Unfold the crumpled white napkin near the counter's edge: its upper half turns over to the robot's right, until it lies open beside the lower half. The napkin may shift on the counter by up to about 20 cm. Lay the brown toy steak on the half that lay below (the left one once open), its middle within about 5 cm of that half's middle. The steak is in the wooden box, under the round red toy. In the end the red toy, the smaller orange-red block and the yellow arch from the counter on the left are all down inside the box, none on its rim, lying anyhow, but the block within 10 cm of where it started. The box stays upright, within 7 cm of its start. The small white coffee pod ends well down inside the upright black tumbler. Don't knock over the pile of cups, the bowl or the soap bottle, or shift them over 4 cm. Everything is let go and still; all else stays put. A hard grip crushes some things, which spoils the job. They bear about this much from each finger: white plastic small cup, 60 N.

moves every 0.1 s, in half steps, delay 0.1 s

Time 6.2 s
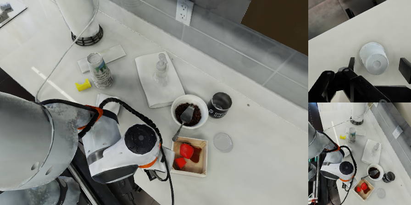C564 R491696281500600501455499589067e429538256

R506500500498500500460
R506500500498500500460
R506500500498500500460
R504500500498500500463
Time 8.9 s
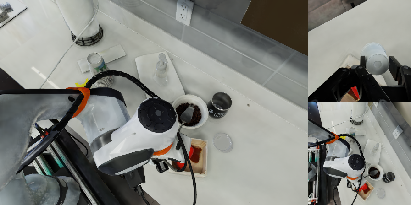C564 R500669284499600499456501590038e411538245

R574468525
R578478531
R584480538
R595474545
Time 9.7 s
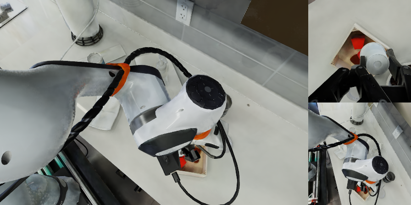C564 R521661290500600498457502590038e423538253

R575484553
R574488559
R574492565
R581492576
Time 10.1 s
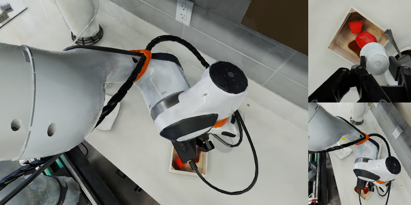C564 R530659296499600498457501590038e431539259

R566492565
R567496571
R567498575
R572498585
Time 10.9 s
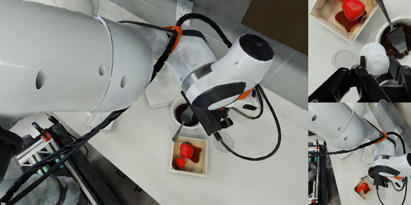C564 R545660314499600498455501589038e446546270

R561498572
R563500576
R563498574
R563496574
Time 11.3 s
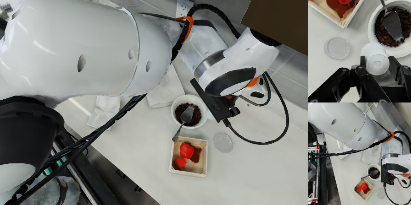C564 R552661323499600498455501589038e452550276

R559496570
R548496557
R543496549
R537494545
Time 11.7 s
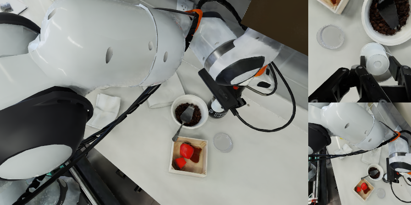C564 R558662330499600498455501589038e458555281

R533492540
R529490538
R528492536
R526492534
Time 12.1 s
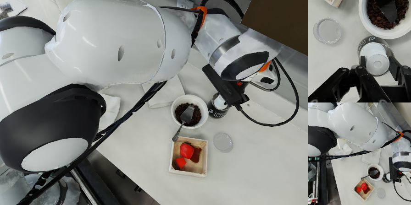C564 R561662334499600498455501589038e461558283

R526492534
R526492534
R522490530
R518490525
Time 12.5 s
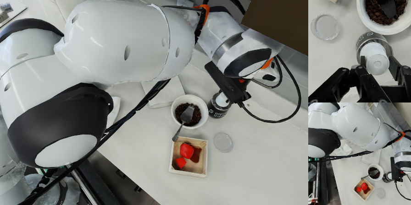C564 R563663336499600498455501589038e462560284

R515490521
R511490519
R511490517
R509490515
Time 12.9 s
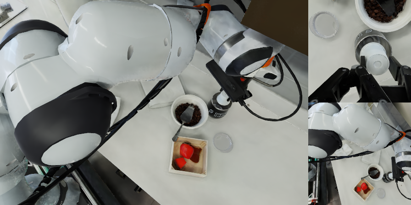C564 R564662338499600499455500589038e463561285

R507494509
R504498502
hold
R500502496
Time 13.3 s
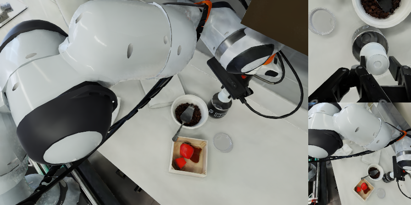C564 R565661340499600500456500590038e463562285

hold
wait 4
R498510498
R498520498
R498534498
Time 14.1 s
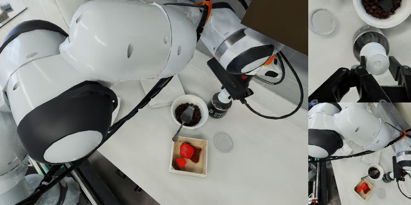C564 R565662339499600500456500590038e463562286

R500544498
R502554498
R504560500
R504562500
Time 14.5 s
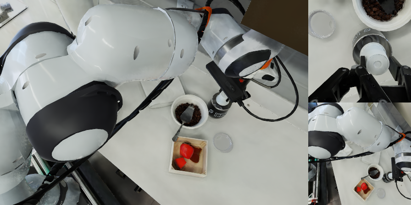C564 R565667339498600499456500590038e465564287

R502564500
R502546500
R500540500
R500536502504498494490
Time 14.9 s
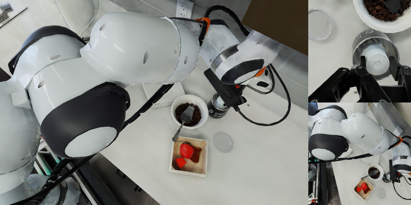C564 R565676339498600498456501590038e467567288

R500534502504498494490
R498528502
R498526502
R498524502
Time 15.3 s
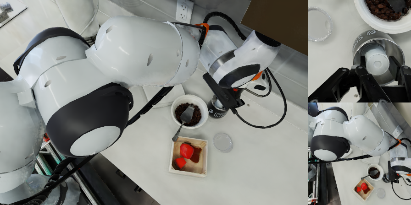C564 R565680338498600498456501590038e468568289

R498522504
R498524504
R496524504
R496522504
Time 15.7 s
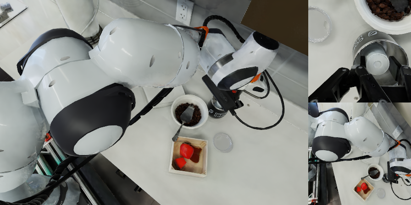C564 R565682338499600498456501590038e468569289

R496518504
R498512504
R498506504
R498504504
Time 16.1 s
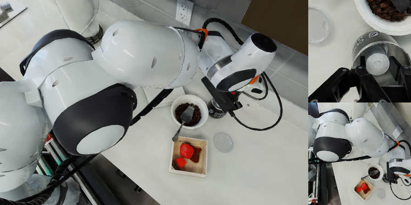C564 R565684338499600498456501590038e469570290

R498504504504500498514
R498504504504500498510
R496504502504500498510
R496502500
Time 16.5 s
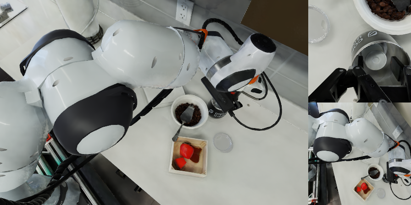C564 R566685339499600499456501590046e469570290

R494500498
R494498498
R494496498
R494496498
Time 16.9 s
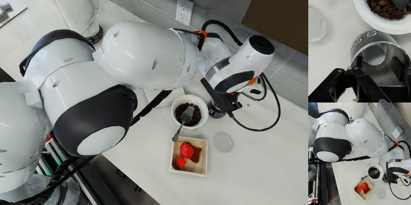C564 R565686339500600500456500590047e469570289

R498494498
R498492498
R500494500
hold
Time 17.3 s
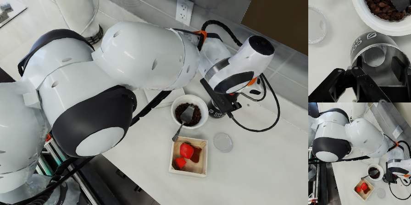C564 R565685339500600500456500590047e469569289

hold
hold
hold
R500468500496494498500
R502434500492490493500
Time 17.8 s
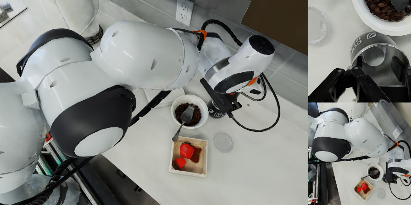C564 R565685339500600500456499590047e468568289

R490394497489484491500
R476366494485482489500
R442388492483480489500
R417424486481480489500
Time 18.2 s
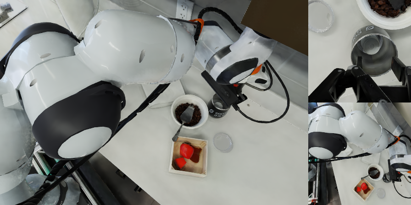C564 R565672340505600499449504586047e464563287

R405462480481482491500
R399486477483486491500
R403496477485488487500
R403496479487490485500
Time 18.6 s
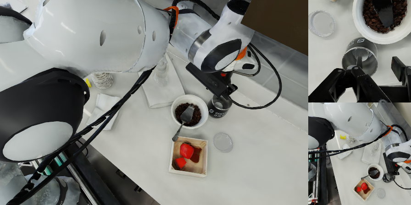C564 R552664340509599492440511579047e454554284

R429494481491494487500
R429490483493494487500
R427486483491492487500
R419486484491490485500
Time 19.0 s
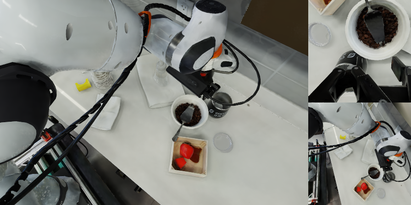C564 R539665339513598489436517575047e446549281

R437488490493494487500
R432486491495494488500
R428486491493492487500
R420486491493490485500
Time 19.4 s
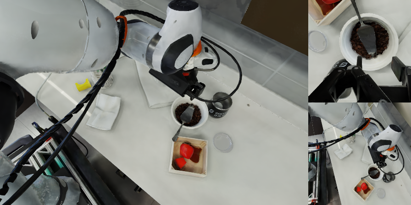C564 R528665338517597486432522570047e439545276

R438486494495494488500
R434486496495494488500
R432486495495492486500
R422486497493490485500
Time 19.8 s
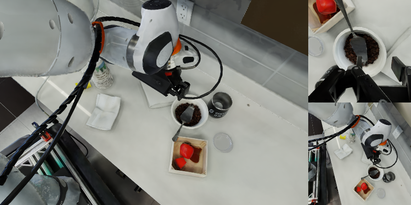C564 R516664337522596483429528565047e433542272

R440486498495492488500
R436488500495492488489
R434488498495492486489
R422490497493490485492
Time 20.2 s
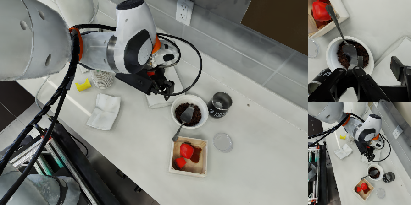C564 R505665337526595481427532560040e427540268

R442488498495492488500
R438488496495492488500
R436490494495492486500
R426492495493492483500
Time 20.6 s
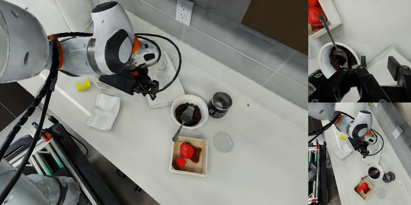C564 R493666337531593480424537554036e423538264

R444490496495494486500
R440490496493494487500
R438490496493494485500
R428494497491492485500
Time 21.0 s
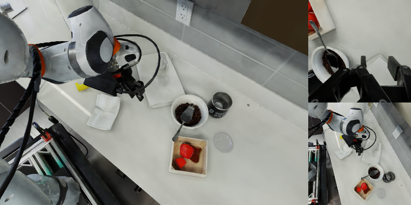C564 R482668336535591480422541548036e419538262

R446490498493494485500
R444492500495494486500
R442494500495494486500
R430500501493492483500
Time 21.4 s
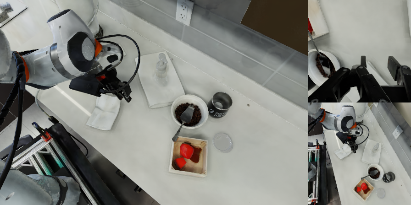C564 R471670335539589478421545542036e416538260

R448494502495494486500
R446496504495494486500
R444498504495492486500
R433502506493490483500
